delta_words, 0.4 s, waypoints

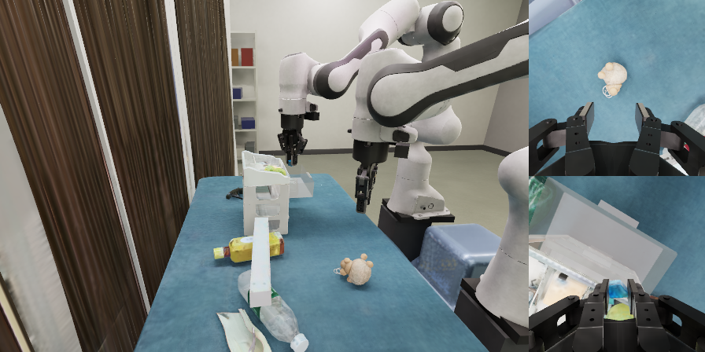R 91 267 906, 1 100 0, 56 0 -83, 20. L 238 286 601, 0 100 0, -49 0 -87, 45. Camera 521, 0 34 94, 100 1 0

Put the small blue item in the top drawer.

R right 28 down 45 near 3 cw 28 close 19 L close 1
